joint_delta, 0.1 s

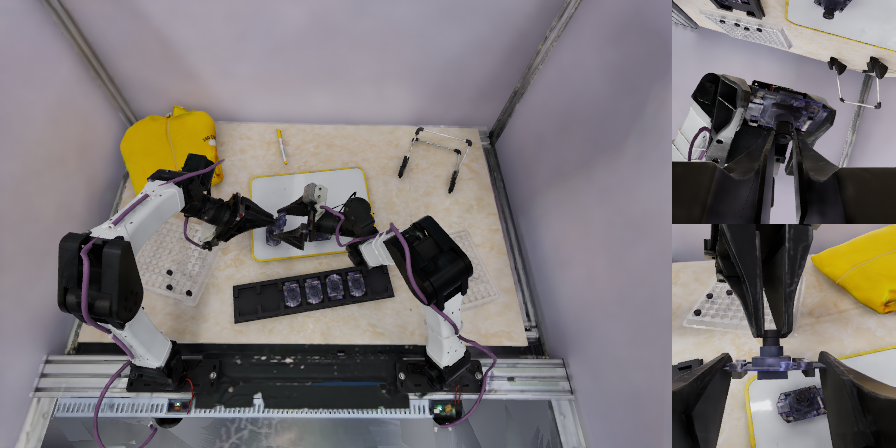R joints 33 117 52 73 -51 5, 327 72 149, 10 99 8, 100 -9 -1, 64. L joints -9 102 74 -56 49 -117, 325 101 163, -6 -76 -65, 96 15 -25, 13. Camera -82 -48 931, 46 -2 -89, 0 -100 2

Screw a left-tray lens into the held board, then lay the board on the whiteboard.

R500499500501501500459 L502532535491497676487
